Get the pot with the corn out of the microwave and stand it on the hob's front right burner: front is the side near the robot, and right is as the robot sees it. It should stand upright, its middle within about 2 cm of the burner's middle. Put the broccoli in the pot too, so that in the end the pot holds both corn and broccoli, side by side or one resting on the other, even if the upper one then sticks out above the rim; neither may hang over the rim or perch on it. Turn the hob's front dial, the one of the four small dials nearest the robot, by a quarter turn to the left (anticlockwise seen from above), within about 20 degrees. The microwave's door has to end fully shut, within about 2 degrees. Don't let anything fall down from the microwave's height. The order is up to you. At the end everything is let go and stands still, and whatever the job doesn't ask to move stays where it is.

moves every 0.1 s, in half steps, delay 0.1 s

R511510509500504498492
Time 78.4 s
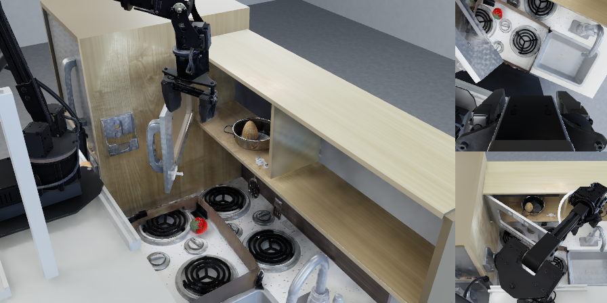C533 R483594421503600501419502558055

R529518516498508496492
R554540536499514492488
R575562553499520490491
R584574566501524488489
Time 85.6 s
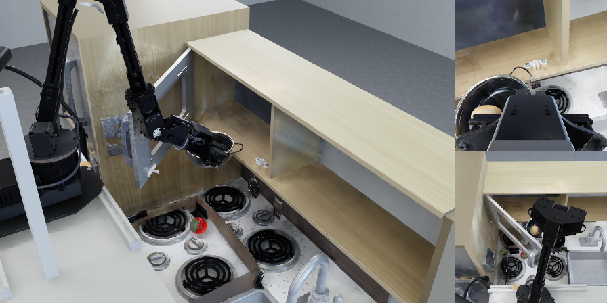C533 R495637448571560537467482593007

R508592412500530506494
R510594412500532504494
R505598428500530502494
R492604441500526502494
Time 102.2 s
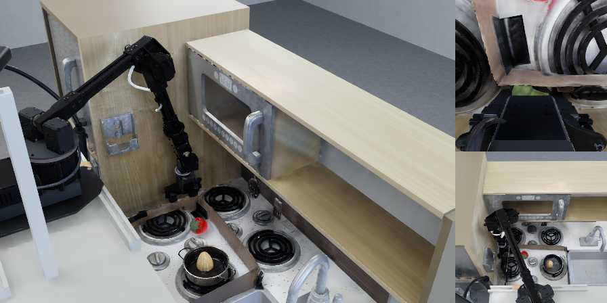C533 R471701502492599510588502547037

R504502498500498498488
R506502500502500498488
R504500500502500500494
R502500500500500500494
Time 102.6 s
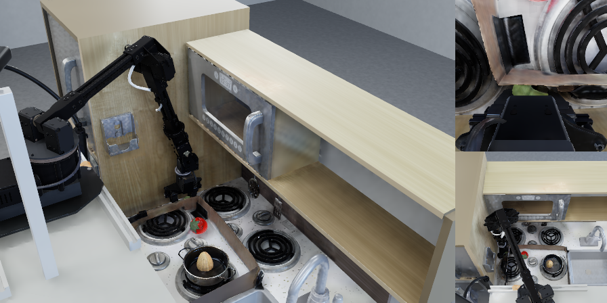C533 R471701502492599510588502547036

R502490500500500500494
R502476498500500500504
R500450496500500498500
R502426496502500496500
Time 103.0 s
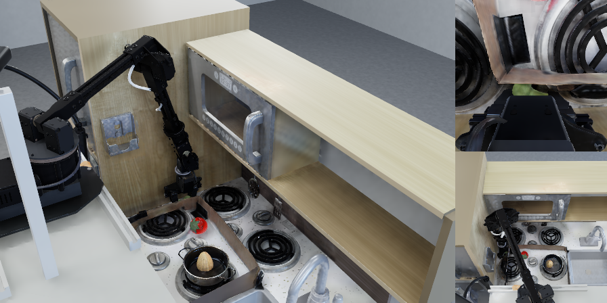C533 R470696501492599509588503547036

R504426498504500494500
R504440498507500492500
R504466498504500494500
R504482502
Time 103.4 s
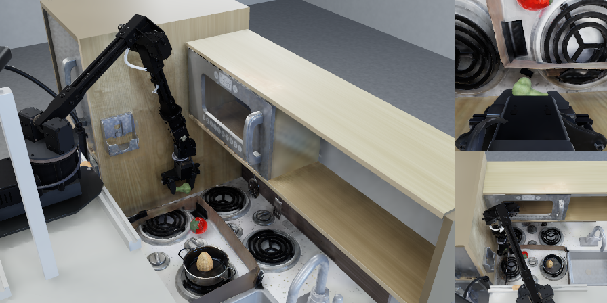C533 R470688501494599511588500547036

R502492502
R500494500
R500492500
R502492502
R500494500
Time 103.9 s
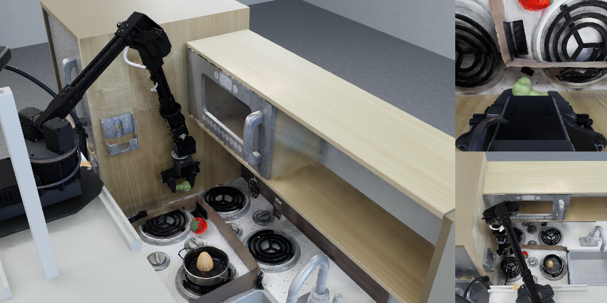C533 R470687501495599511588499547036

hold
hold
hold
hold
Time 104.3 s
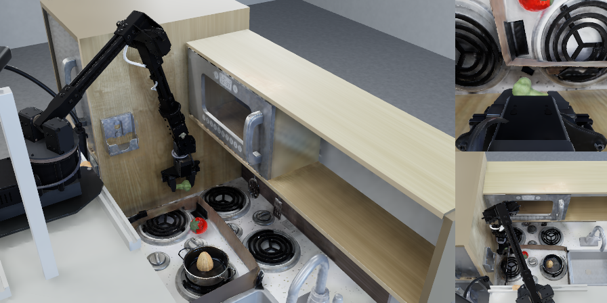C533 R470687501495599511588499547036

R505498484496498500500
R510494469492498497500
R520490433484498497500
R530486406478500495500
R533486388482504497500
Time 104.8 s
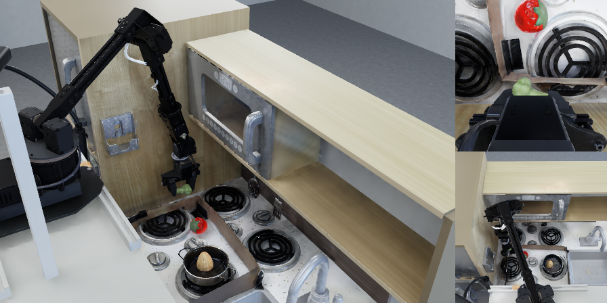C533 R473685487497600500587502550036

R536488384488508501500
R536492382492512503500
R536496378496514504500
R536494378498520502500
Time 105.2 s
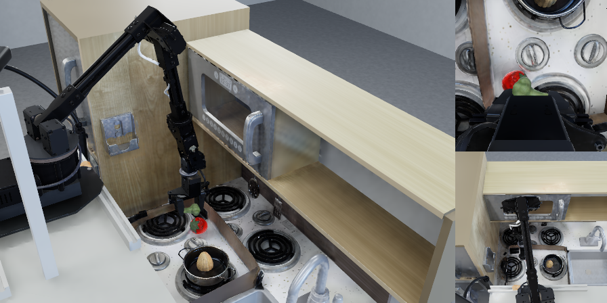C533 R479684465495600495590506544036

R536494378500524500500
R532498380500522498500
R532500384500524496500
R522518407500518498500
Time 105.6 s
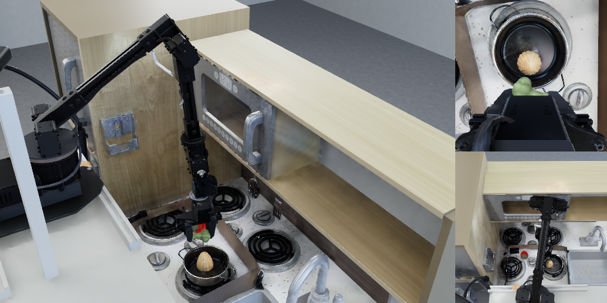C533 R485683446496600496594505533036

R516536433500514498500
R506548464500508498500
R501558486
R500544496
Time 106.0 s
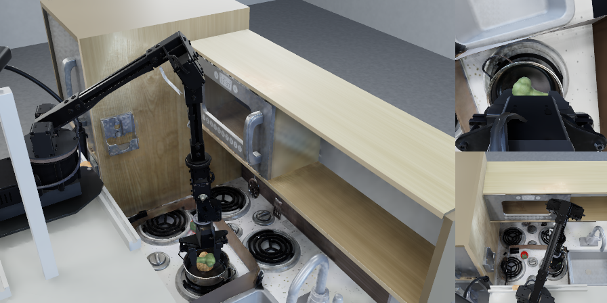C533 R487690437498600497596503529036

R498530498
R502514498
R502508498
R502506498
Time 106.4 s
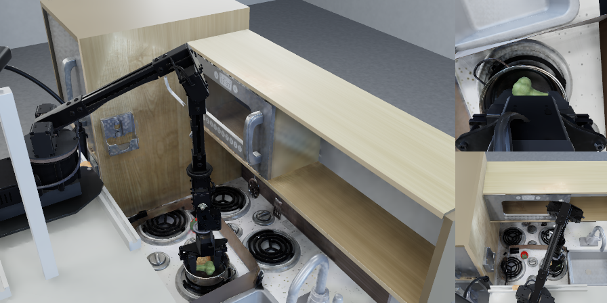C533 R486693437497600497596504529036

R502506498
R500506498
R502506498
R502504498
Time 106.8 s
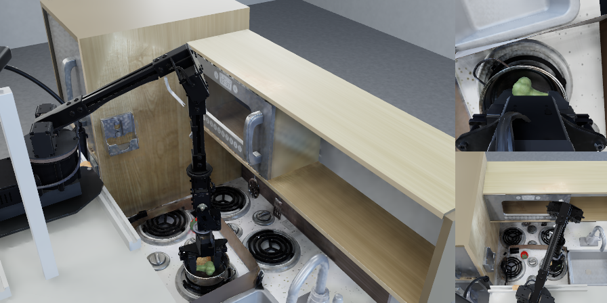C533 R486693437497600497596504529036

hold
hold
hold
hold
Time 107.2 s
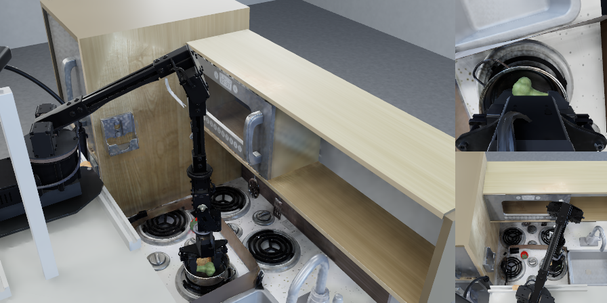C533 R486693437497600497596504529036

R500500500500500500514
R502500500500500500509
R500486500500500500505
R500472500
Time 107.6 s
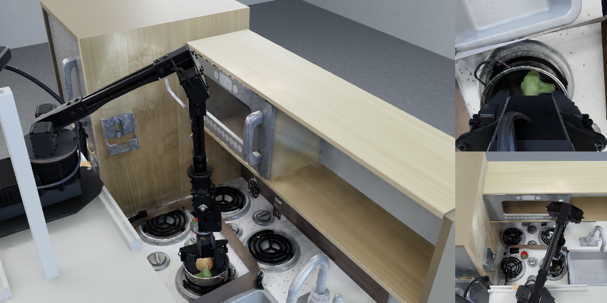C533 R487693437497600497596503529046

R490440501
R484410503500498498500
R476396504501496490500
R470392506503496488500
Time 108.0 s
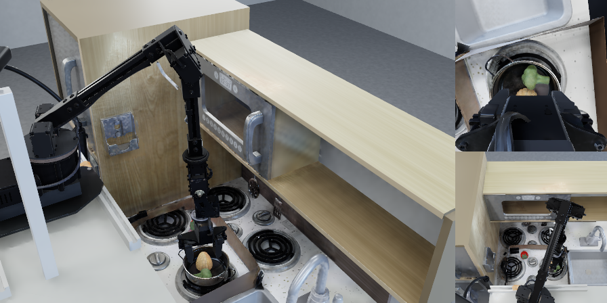C533 R483677437501600497596500529046

R474416506503496488500
R486440507503496488500
R489470507500496496500
R493486508
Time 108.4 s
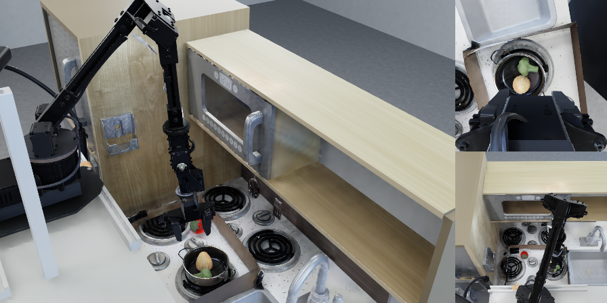C533 R481668437506600498595494529046

R496496506
R494496506
R494496506
R496496506
R496496504
